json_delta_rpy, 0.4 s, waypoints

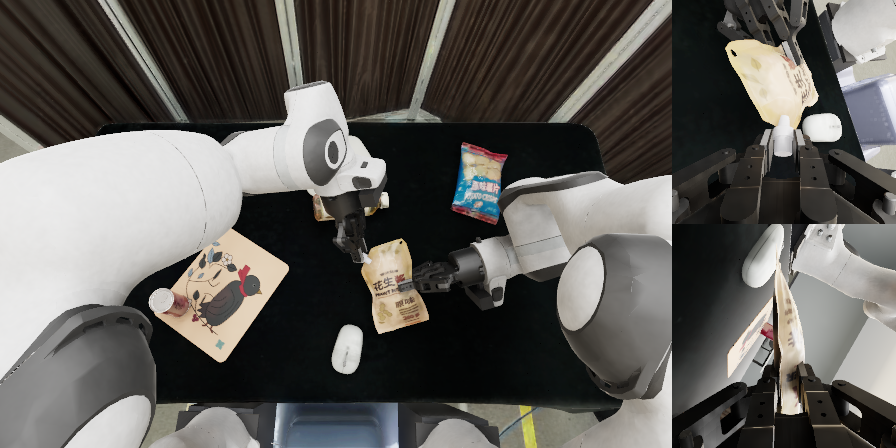R 328 -128 120, -28 95 -14, -52 -2 85, 13. L 385 -32 163, -54 -29 -79, -84 27 48, 18. Camera 173 0 857, 36 2 -93, 4 -100 -1

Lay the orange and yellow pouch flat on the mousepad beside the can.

{"right": {"position": {"x": 0.3, "y": -0.1, "z": -0.3}, "rotation": {"roll": -0.2, "pitch": 0.0, "yaw": -0.3}, "grip": 0.00}, "left": {"position": {"x": 7.8, "y": 4.3, "z": -2.0}, "rotation": {"roll": 11.1, "pitch": 18.7, "yaw": 6.9}, "grip": 0.00}}
